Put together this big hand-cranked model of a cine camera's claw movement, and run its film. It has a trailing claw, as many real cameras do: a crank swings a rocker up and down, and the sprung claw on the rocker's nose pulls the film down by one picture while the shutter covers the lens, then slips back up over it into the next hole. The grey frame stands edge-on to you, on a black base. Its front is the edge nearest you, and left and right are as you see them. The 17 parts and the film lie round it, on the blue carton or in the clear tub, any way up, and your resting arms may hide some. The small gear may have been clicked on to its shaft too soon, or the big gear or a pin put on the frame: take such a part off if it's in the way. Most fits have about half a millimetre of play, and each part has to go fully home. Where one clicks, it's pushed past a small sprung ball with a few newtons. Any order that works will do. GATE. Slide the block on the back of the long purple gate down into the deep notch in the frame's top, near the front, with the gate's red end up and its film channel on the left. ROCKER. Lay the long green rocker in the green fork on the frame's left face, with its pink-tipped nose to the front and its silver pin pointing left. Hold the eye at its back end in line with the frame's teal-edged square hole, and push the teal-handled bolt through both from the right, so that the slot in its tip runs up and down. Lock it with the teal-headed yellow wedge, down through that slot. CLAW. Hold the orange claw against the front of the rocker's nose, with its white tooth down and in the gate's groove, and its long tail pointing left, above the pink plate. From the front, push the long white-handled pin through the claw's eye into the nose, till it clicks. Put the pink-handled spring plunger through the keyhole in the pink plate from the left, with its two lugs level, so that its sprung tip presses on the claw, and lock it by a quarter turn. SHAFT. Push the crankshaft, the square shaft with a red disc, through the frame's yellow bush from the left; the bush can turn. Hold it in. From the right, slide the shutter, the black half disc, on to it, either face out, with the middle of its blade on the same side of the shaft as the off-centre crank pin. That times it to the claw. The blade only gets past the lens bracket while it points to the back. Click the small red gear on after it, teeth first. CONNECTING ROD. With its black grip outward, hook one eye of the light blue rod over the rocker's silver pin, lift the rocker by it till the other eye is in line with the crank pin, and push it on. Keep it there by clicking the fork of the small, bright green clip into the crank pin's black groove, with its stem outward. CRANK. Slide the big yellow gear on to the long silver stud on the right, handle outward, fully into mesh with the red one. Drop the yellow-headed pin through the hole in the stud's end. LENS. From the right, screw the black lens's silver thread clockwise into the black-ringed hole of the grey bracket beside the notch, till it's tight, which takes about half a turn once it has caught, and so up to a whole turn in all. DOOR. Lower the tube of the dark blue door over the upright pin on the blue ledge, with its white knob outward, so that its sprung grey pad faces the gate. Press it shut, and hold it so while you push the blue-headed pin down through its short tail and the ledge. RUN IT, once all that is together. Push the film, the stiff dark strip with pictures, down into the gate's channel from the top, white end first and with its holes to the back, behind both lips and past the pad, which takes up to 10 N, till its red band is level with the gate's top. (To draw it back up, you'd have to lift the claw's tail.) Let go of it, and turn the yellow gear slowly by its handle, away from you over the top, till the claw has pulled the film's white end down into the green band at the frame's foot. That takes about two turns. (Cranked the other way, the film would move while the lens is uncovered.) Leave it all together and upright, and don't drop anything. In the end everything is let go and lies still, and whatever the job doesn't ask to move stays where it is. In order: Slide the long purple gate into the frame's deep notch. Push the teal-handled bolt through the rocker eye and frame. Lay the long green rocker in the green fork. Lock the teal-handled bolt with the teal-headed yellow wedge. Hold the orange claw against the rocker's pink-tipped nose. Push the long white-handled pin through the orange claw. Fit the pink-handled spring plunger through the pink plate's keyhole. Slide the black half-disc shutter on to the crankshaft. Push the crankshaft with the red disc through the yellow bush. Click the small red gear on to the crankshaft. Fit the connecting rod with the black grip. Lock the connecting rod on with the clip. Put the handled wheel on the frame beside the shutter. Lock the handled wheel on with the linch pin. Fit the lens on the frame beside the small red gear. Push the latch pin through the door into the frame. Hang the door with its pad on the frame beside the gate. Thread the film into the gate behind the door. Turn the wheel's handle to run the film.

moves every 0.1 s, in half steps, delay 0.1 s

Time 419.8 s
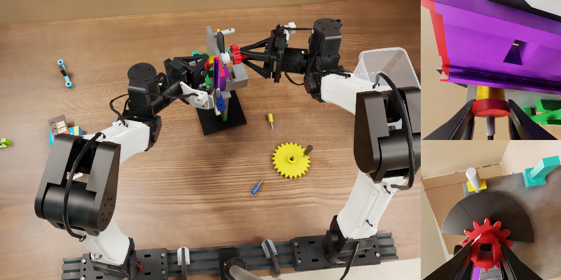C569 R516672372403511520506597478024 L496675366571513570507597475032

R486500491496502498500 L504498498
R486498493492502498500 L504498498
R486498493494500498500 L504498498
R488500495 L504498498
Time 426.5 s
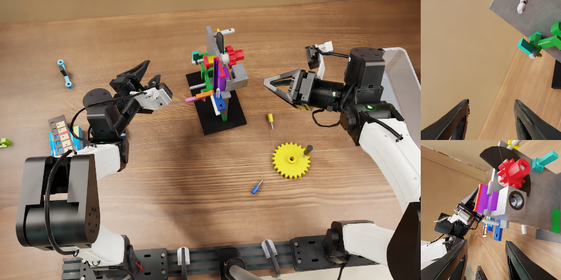C569 R528661343413528540541586529038 L461679365539513591549581468044

R558534497534540458500 L429544520478462469500
R556534495532540460500 L427542520478462469500
R556534495532540460500 L427540522478462469496
R558534497532540460505 L425536524480462469500
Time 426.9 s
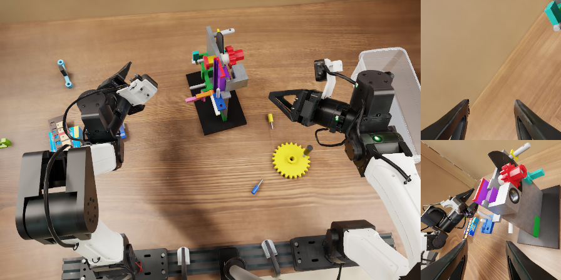C569 R531661335421530553556571543038 L451685367523519595567568470043

R560534497532540460506 L426528530482462469500
R560532497532542462500 L424522532484462469500
R560530497532542462500 L424520532484462469500
R562528497530542462500 L424520532485462471500
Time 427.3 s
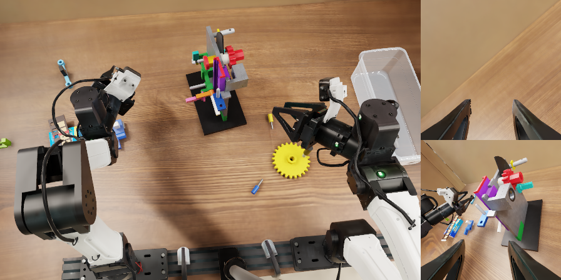C569 R533661328429527565568551553043 L440689370508529595581554477041

R564528497530544462500 L424520532485462471500
R564524497532544462500 L424522530485462471500
R564526497532546464500 L424520530485462471500
R566522499532548464500 L424520530485462471500
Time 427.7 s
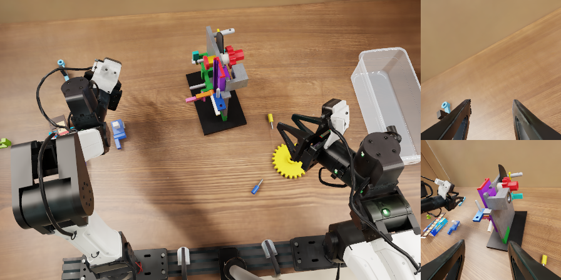C569 R535661320437521575577528557043 L428693374494539592592539489041

R568520500532548464500 L426518532487462471495
R570518500532550464500 L424518532487462473495
R565520515521546473500 L426520530487462473500
R562520531511544483500 L424520530487462473500
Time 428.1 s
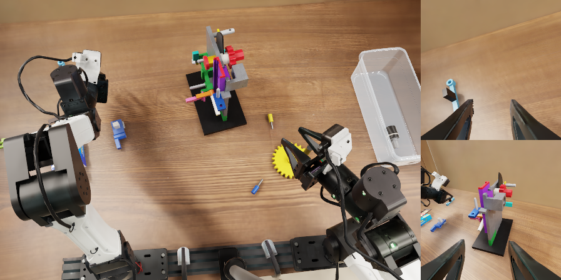C569 R537660313444513582583506556043 L417697378483551584597525505037

R556524539499540490500 L424520530489462473500
R546522534496534494500 L424520530489462473500
R542520530496530496500 L449512523495474482500
R539520528496528496500 L453512524495476484500
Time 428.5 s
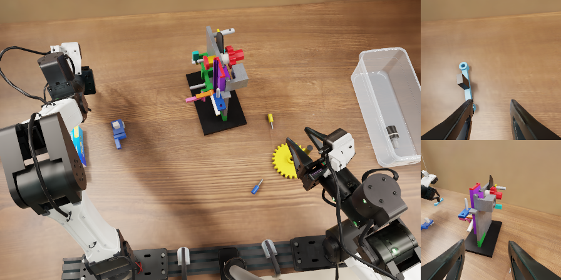C569 R540661315450513585586502551043 L406700381475560576597513522037

R535516526496524498500 L457514522493478484500
R529508520498520498500 L453516524493478486500
R519506515498514498500 L465510518497484490500
R512504509498508500500 L471510519498486492500
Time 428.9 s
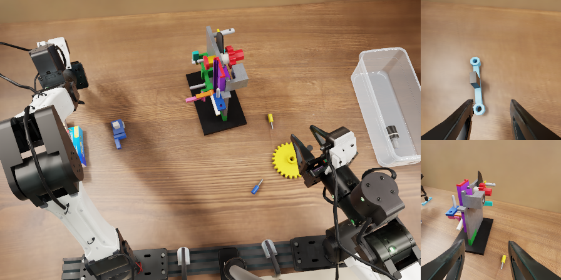C569 R544663318457515589590501543043 L400702383473566570595506531037

R506504504 L475510517496488492500
L473512517496488494500
L473512517496490494500
L475512517496490494500
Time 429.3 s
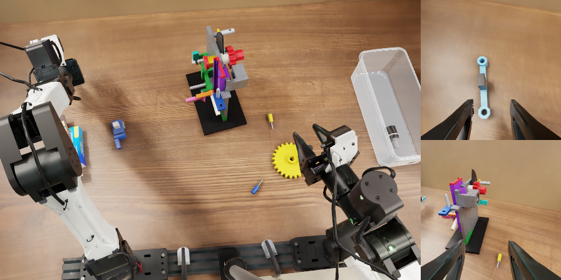C569 R544664318459516590591501541043 L397703384472569566593503537037

L475512515496490494500
L475512515498490496500
L481510513498494498500
L485510511
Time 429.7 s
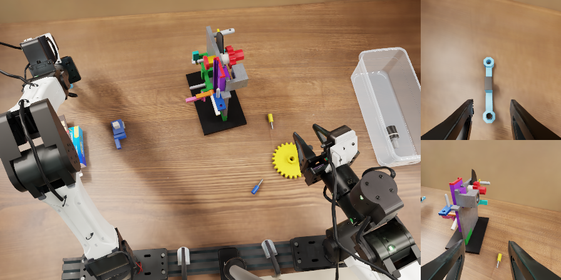C569 R544664318459516590591501541043 L394704385471572563591500541037

L489508511
L491508512
L493508510
L493510510
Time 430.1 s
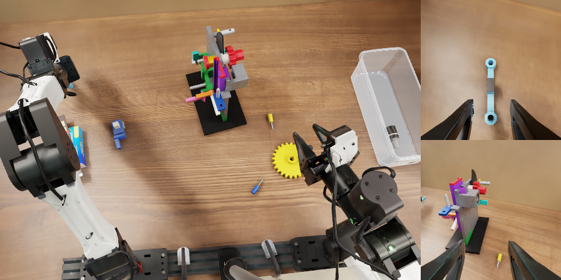C569 R544664318459516590591501541043 L394704385471572563591500542037

L496508506
L496504504
L498498504
L498498502
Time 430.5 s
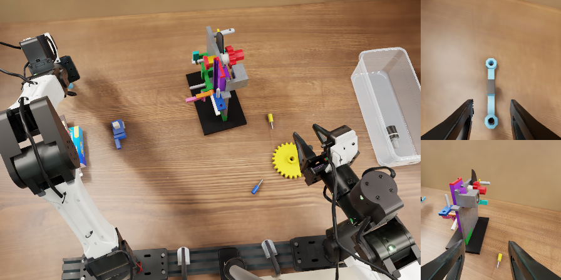C569 R544664318459516590591501541043 L393705386471572563591500542037

hold
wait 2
L495512510502500498500
L491522518504500498500
L491524522
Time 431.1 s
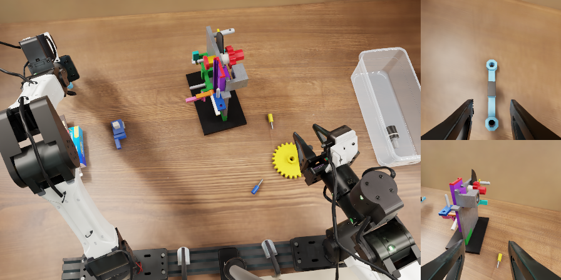C569 R544664318459516590591501541043 L392706387470572563591500542037

L493520522
L495508522
L495502522506500498500
L497500516506500498500
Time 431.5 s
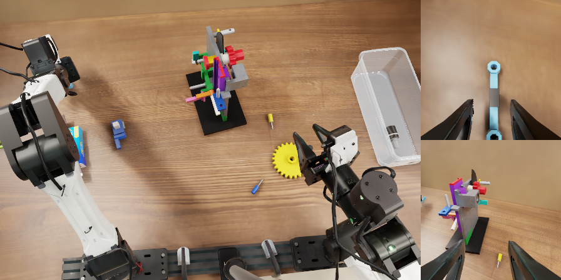C569 R544664318459516590591501541043 L391710389470572563590501543037

L497502516
L497504516
L497506518
L497504516
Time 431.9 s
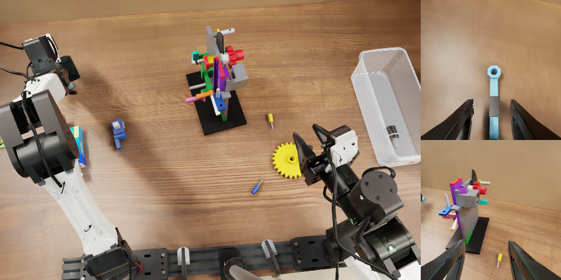C569 R544664318459516590591501541043 L390712391470572563590501543037

L499500512
L500496508
L502494508
L502494506
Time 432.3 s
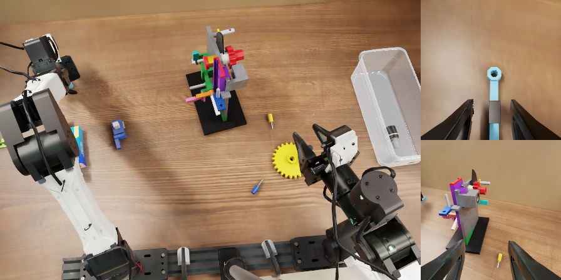C569 R544664318459516590591501541043 L390713391470572563590501543037

L502494508
L502494506
L502496504
L504498502
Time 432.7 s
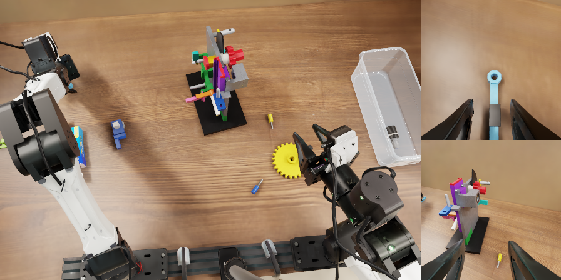C569 R544664318459516590591501541043 L390712392470571564590500543037

hold
hold
hold
hold
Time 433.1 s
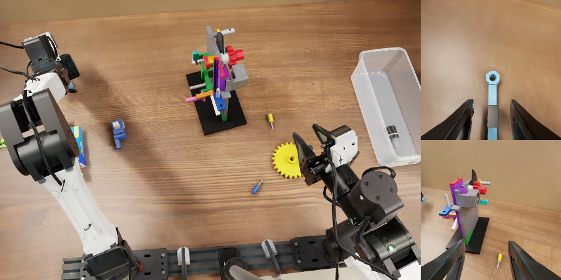C569 R544664318459516590591501541043 L390712392470571564590499543037

L500502498500500500463
L500502498500500500463
L500502498500500500487
L500502498498500500492
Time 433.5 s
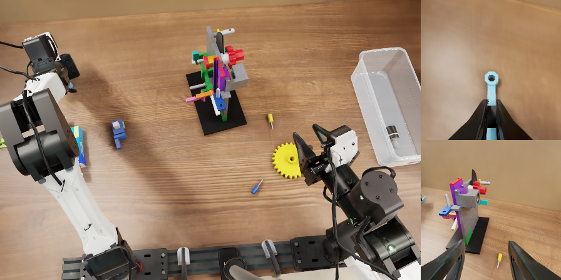C569 R544664318459516590591501541043 L390712393470570565590499543009

L500502498498500500492
L500502498500500500492
hold
L500502498
L500504498
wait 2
L500502498
L502504496
L502504498
L502504496
L502504496
L502504496
L502502498
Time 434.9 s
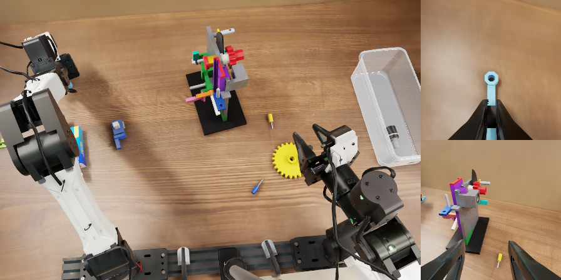C569 R544664318459516590591501541043 L390712393470570565590499543009

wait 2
L500482498
L500462500
L520444501501498490492
L538426506503498480492
L555432513506494470492
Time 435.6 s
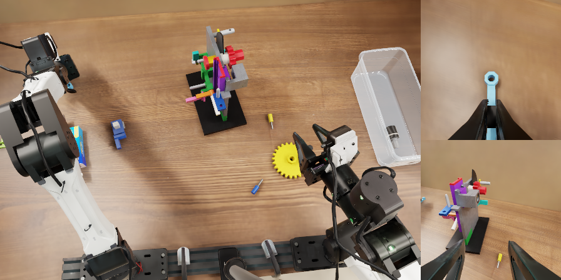C569 R544664318459515590591501541043 L392711390473575560590496544009

L567436520510492462492
L579440524512490457492
L585444520510488454492
L585448518508486452491
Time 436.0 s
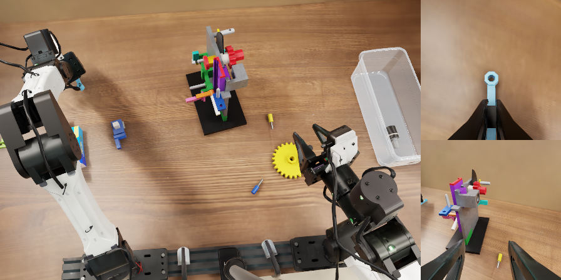C569 R544664318459515590591501541043 L401710389486580558584479550009

L585450514506486452491
L586452510505484450491
L586454506501484450491
L586454504499484452491
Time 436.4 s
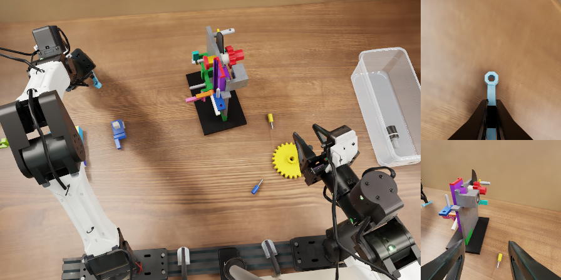C569 R544664318459515590591501541043 L411709388500584554572462558009

L588456503497484452491
L588456499494482454491
L586454496492482454491
L584452494490480453491
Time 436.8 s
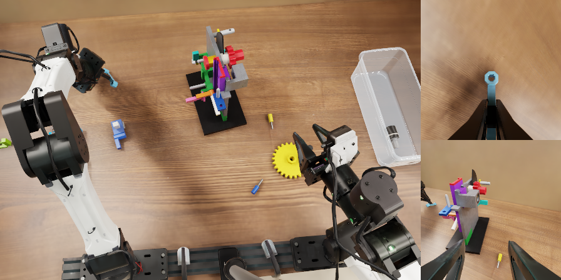C569 R544664318459515590591501541043 L422708385515586549555452568009

L582450494488480455491
L581448492488480457491
L579446492488480459491
L577442490486478459491
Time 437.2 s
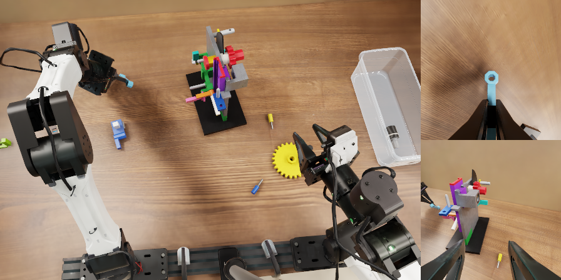C569 R544664318459515590591501541043 L433708381529587541537451579009

L575438490484478461491
L573434492484478461491
L570430494486478463491
L568426494486476465491
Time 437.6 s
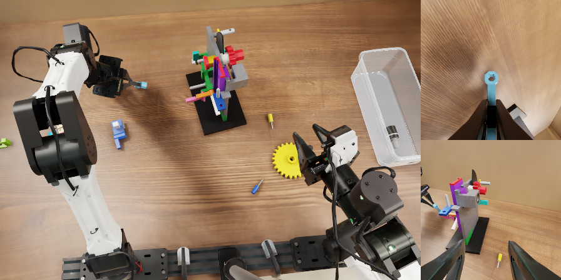C569 R544664318459515590591501541043 L443708376541586531518459590009

L567424491484476465491
L567420489482476467491
L565422489482478467491
L565420489482478469491
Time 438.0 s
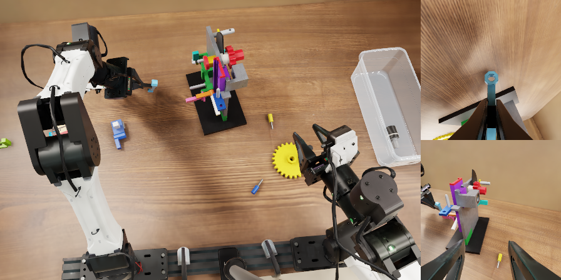C569 R544664318459515590591501541043 L451705371551583523500473596009

L563420487480478469491
L563420485478476469491
L561420487477476471491
L546428496487484477491
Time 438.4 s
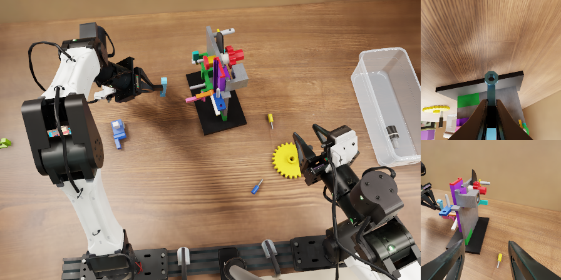C569 R544664318459515590591501541043 L459701366560578516486491599009

L542430496487486479491
L540432494489486481491
L540434492487486483491
L534438498495492488491
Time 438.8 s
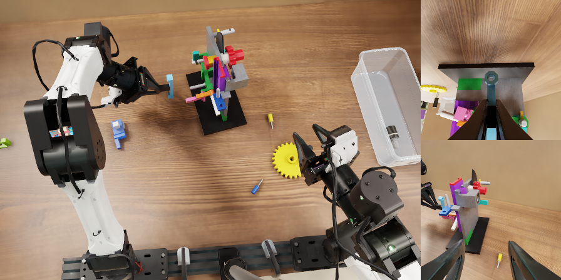C569 R544664318459515590591501541043 L464698364566575512478504597009

L532442502499494490491
L530444506500496492491
L532444506500496492491
L532444506502496492491
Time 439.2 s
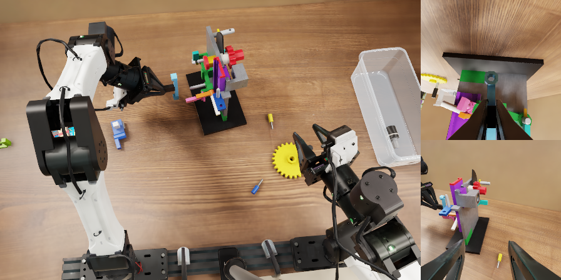C569 R544664318459515590591501541043 L467697363568573509475511596009

L530448506502496492491
L530448506502496492491
L526448505504498494491
L522450505506500494491
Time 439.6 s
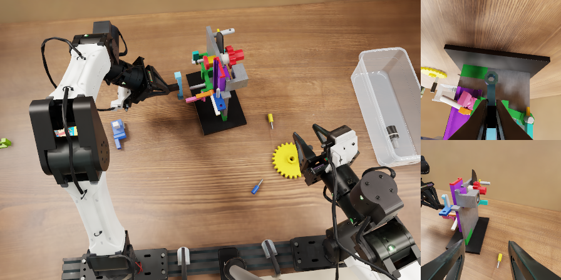C569 R544664318459515590591501541043 L469696362569572508473515595009

L516450507508500496491
L514450509510500497491
L514452509510500497491
L514452507510502497491
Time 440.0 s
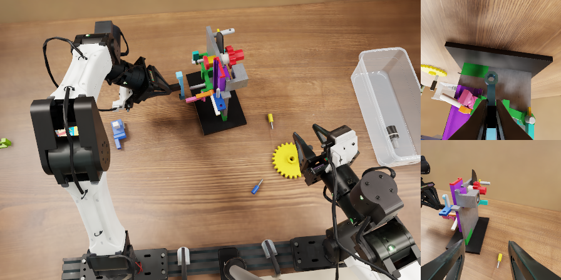C569 R544664318459515590591501541043 L470695362569571508472516595010

L512458507508502496491
L508474504
L504492502
hold
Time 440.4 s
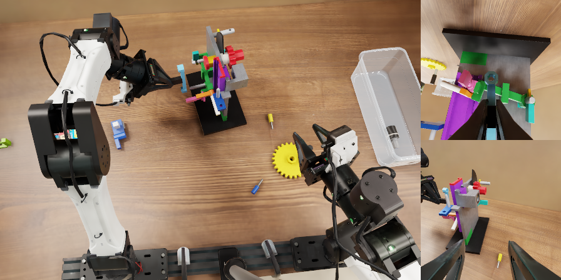C569 R544664318459515590591501541043 L471690363571570511473512596010

hold
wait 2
L498504500500498498491
L496504500500496494491
L500504498498498494491
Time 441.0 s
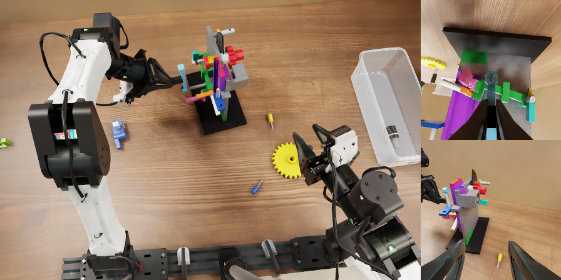C569 R544664318459515590591501541043 L472689363571569511473512596010

L506506494
L504508494
L504510494
L504510494
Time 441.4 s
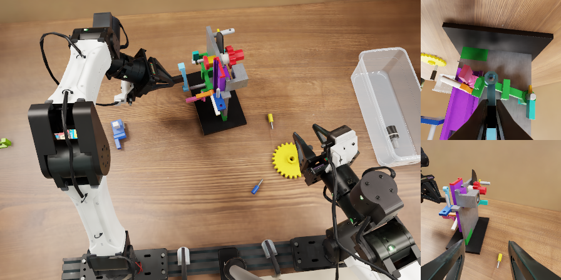C569 R544664318459515590591501541043 L472689364572568511473513595010

L504510494
L504510494
L504510496
L504512496
